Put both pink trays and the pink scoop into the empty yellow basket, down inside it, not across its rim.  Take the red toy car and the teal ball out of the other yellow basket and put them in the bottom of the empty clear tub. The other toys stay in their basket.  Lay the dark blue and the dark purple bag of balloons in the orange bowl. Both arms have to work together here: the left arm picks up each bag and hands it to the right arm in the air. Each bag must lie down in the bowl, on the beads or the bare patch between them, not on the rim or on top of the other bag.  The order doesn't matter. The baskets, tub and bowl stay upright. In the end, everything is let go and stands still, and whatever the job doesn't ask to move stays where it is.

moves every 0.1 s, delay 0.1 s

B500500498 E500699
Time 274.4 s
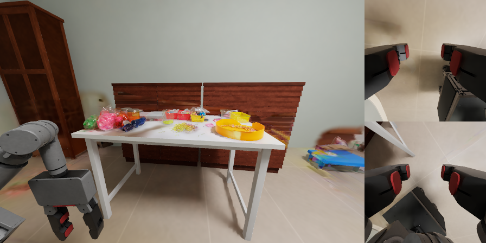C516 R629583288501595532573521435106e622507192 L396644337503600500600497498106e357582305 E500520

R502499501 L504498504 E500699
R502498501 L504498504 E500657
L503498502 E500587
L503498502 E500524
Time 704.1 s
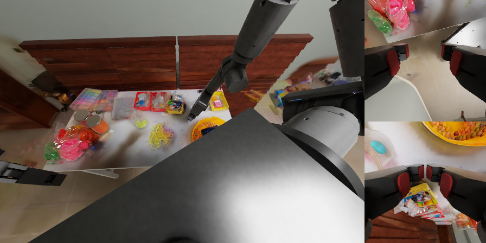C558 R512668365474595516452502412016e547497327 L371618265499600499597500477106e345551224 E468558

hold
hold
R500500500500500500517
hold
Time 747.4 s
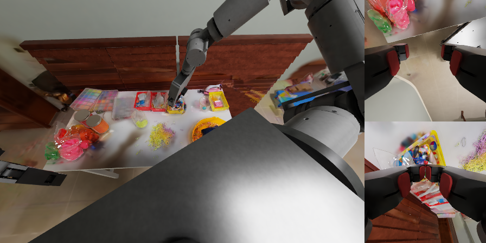C558 R483657384473595515452501412025e559506347 L371618265499600499597500477106e345552224 E468558

R500509500
R500509500
R500505500500500500483
R500503500500500500471
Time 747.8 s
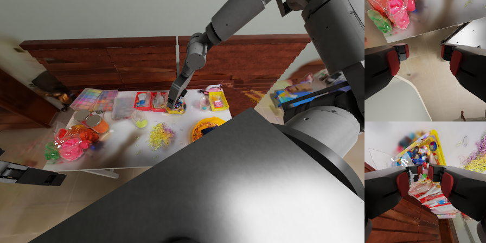C558 R482660384472595515452500412019e557507347 L371618265499600499597500477106e345552224 E468558

R500501500
R501499500
R500498500
hold
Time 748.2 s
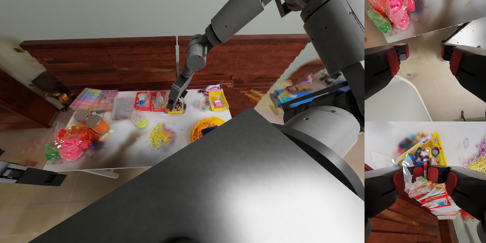C558 R483661384473595515452500412002e557507347 L371618265499600499597500477106e345552224 E468558

R500498500
R500496500
R500497500
hold
hold
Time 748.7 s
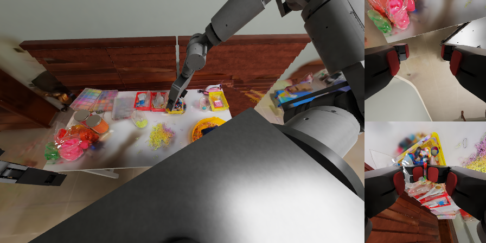C558 R483660384473595515452500412002e557507347 L371618265499600499597500477106e345552224 E468558

hold
R500493500
R500486500
R501480501
R502478501
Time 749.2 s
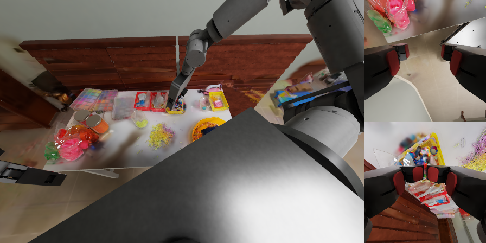C558 R483658383473595515453501412002e558505346 L371618265499600499597500477106e345552224 E468558

R507470501
R512463501
R528472503
R544485504
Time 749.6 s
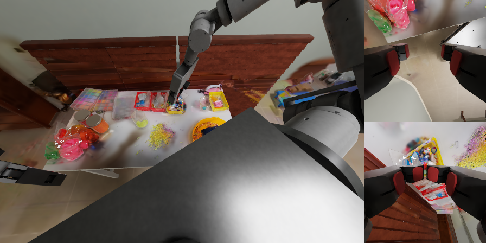C558 R487644384473595515453500412002e568500345 L371618265499600499597500477106e345552224 E468558

R553495505
R554499505
R554500505
R554500505e543496490
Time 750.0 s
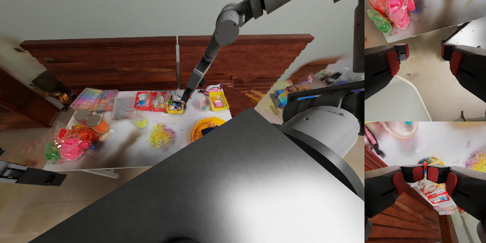C558 R509643384474595514452500412002e587496343 L371618265499600499597500477106e345552224 E468558

R553500505e541498489
R550499504
R538499503
R528500502
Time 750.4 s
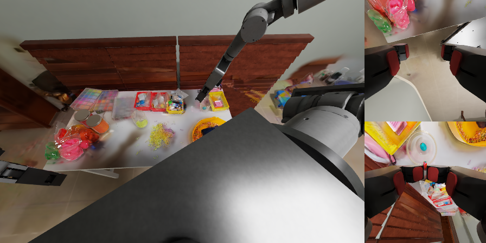C558 R530643386473595514452500412002e604496339 L371618265499600499597500477106e345552224 E468558

R514500501
R503500501
hold
hold
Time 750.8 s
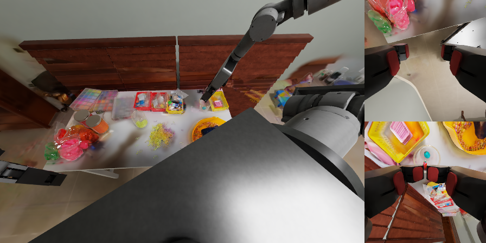C558 R535643386473595514452499412002e610497338 L371618265499600499597500477106e345552224 E468558

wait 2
R501506504
R502511507499499500499
R501511504499499500514
R501508501499500500507
R500503500500500500525
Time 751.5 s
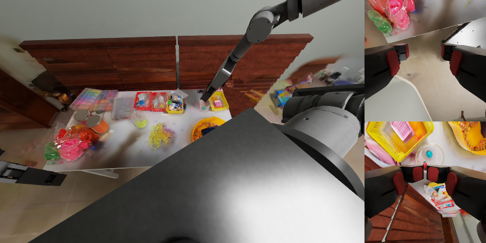C558 R535646389473595514453499412005e609499340 L371618265499600499597500477106e345552224 E468558

R501501500500500500523
R499494500500500500511
R500489500500500500522
R500485500500500500509
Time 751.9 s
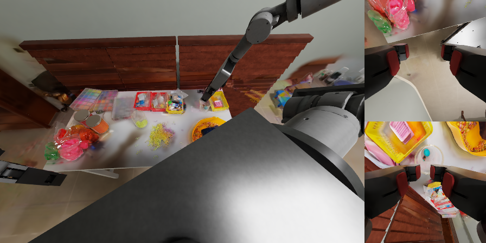C558 R536646388473595513453499412039e609499340 L371618265499600499597500477106e345552224 E468558

R500483500500500500516
R500484500500500500522
R500486500500500500525e501494492
R500486500500500500525e500493492
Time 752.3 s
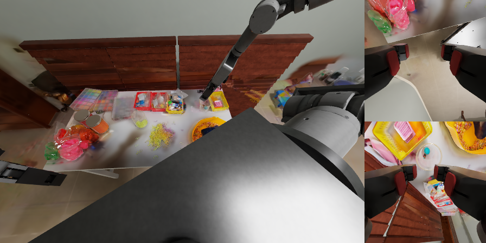C558 R535639388473595513453499411060e612497337 L371618265499600499597500477106e345552224 E468558

R499486500500501500535
R500487500500500500524
R500487500500500500524
R500492500500500500506
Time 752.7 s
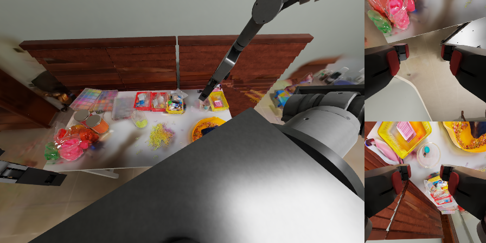C558 R536633388473595513453499412105e612496335 L371618265499600499597500477106e345552224 E468558

R500497500
hold
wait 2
R490502494500497498500
R479504487500494496500
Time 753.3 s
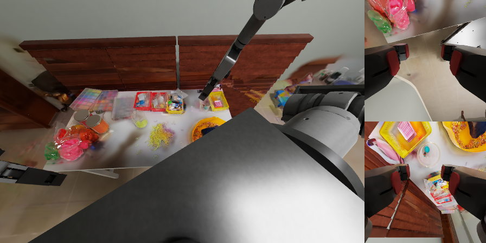C558 R535632388474595513454500411106e610495335 L371618265499600499597500477106e345552224 E468558

R466507479499491493500
R458509474499488491500
R453510471498486491500
R453510470498486491500
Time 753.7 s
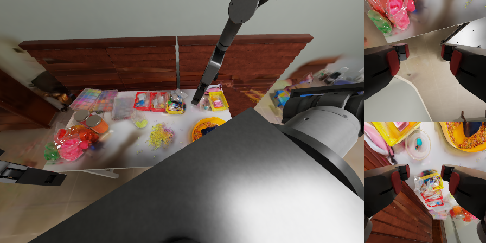C558 R520634380481598510467503406106e592492338 L371618265499600499597500477106e345552224 E468558

R453511469498486491500e431506502
R452511469497486491500e430512499
R453511469496486491500
R455512470496486491500
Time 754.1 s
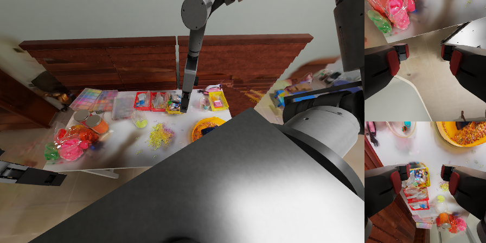C558 R500638369493600504487503401106e565496340 L371618265499600499597500477106e345551224 E468558

R464518477497490494500
R472523483498495497500
R481522491
R487520496
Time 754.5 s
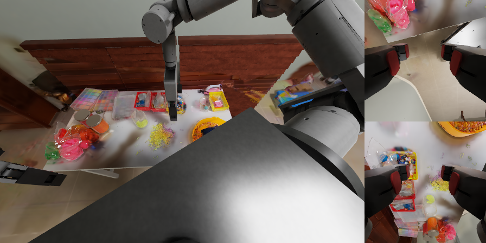C558 R486645360500600499499499400106e545506340 L371618265499600499597500477106e345551224 E468558

R494512498
R498504500
hold
hold
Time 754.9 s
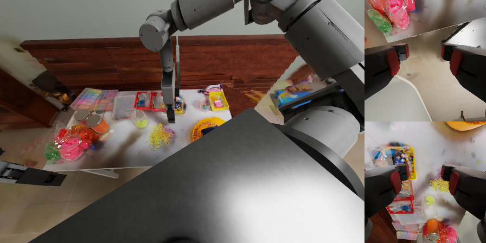C558 R483649359500600499499499400106e542509340 L371618265499600499597500477106e345551224 E468558

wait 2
R500509500
R500519500501499500500
R500520500
R500517499
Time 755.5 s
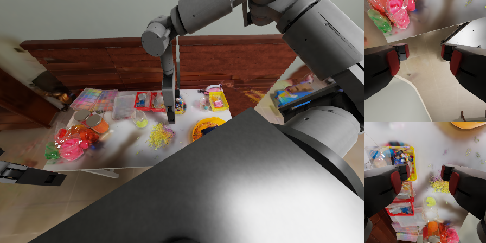C558 R483653360500600500499500400106e541511340 L371618265499600499597500477106e345551224 E468558

R500511497
R500507495
R500503494
R499501494
